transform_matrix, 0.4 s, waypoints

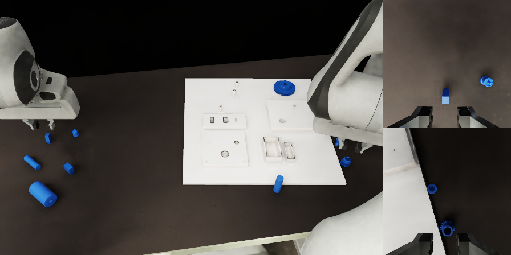R 396 -425 62, 1 0 -100, -38 -93 0, 23. L 539 310 65, 0 0 -100, -10 -99 0, 24. Camera -107 5 716, 68 -7 -73, -10 -99 0
right matrix: 0.925 -0.379 0.009 0.396 -0.379 -0.925 -0.002 -0.425 0.009 -0.002 -1.000 0.062; gripper: 0.023
left matrix: 0.995 -0.103 0.000 0.539 -0.103 -0.995 -0.001 0.310 0.000 0.001 -1.000 0.065; gripper: 0.024

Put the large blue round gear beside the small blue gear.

right matrix: 0.957 -0.290 0.004 0.487 -0.290 -0.957 -0.002 -0.399 0.004 0.001 -1.000 0.094
left matrix: 0.995 -0.103 0.000 0.539 -0.103 -0.995 0.000 0.310 0.000 0.000 -1.000 0.065; gripper: 0.026
